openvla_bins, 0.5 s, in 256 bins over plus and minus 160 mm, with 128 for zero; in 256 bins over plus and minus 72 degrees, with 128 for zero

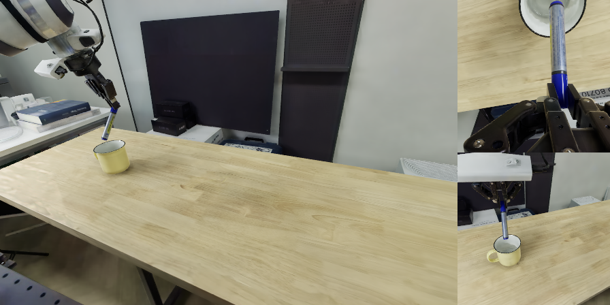R -364 -152 706, 26 70 67, -78 -26 57, 17. Camera 393, -6 -88 -48

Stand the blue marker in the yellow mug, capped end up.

129 164 141 128 128 128 1
